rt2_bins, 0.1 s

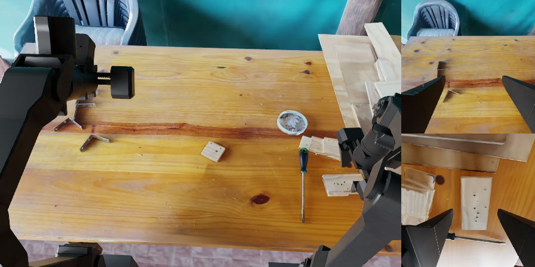R 271 -369 61, 0 0 -100, -100 -9 0, 69. L 357 233 286, 76 1 -64, 0 -100 -1, 86. Camera -115 -11 739, 60 3 -80, 5 -100 0

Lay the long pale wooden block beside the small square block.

0 128 128 123 128 128 128 52 128 128 128 128 128 128 0
